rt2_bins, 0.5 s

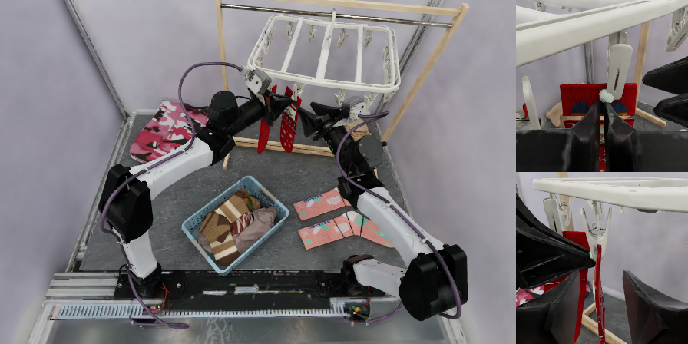R 356 -149 401, 78 49 39, 53 -85 0, 39. L 396 -99 395, 50 -84 23, -86 -51 0, 2. Camera -193 1 891, 57 -2 -82, -1 -100 2

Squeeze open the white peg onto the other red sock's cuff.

0 122 124 126 128 128 128 133 128 128 128 128 128 128 207
